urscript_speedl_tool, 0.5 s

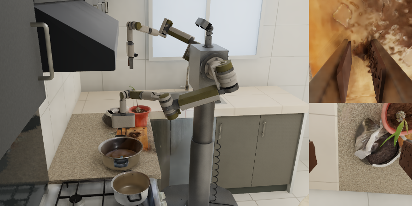R -180 492 2168, 0 100 1, 19 1 -98, 84. L -205 888 1758, -1 100 0, 100 1 10, 17. Camera 912, 0 34 94, 100 0 0

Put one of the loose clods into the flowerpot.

speedl(in_tool([0.000, 0.000, 0.000, 0.00, 0.00, 0.00]), a=5) # right
rq_move(1) # right
speedl(in_tool([0.026, 0.017, -0.122, -0.04, 0.22, 0.08]), a=5) # left
rq_move(255) # left
